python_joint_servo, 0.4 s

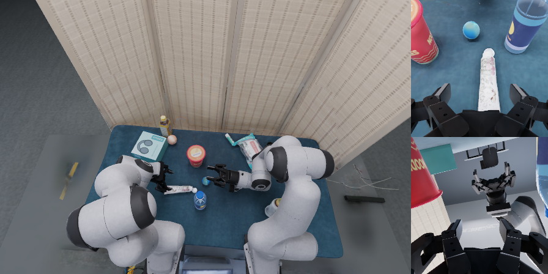R joints -7 27 10 -151 97 84 -31, 336 33 165, 9 98 18, -98 5 21, 55. L joints -3 -13 22 -167 -46 134 100, 301 242 110, 5 -61 -79, -100 -6 -3, 85. Camera -101 44 1253, 52 2 -85, 4 -100 1
right.servo_j([-0.129, 0.479, 0.177, -2.641, 1.689, 1.470, -0.549])
right.gripper.move(0.055)
left.servo_j([-0.046, -0.229, 0.392, -2.909, -0.802, 2.341, 1.740])
left.gripper.move(0.085)

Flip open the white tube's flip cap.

right.servo_j([-0.129, 0.479, 0.177, -2.641, 1.689, 1.470, -0.551])
left.servo_j([-0.024, -0.287, 0.393, -2.948, -0.741, 2.322, 1.691])
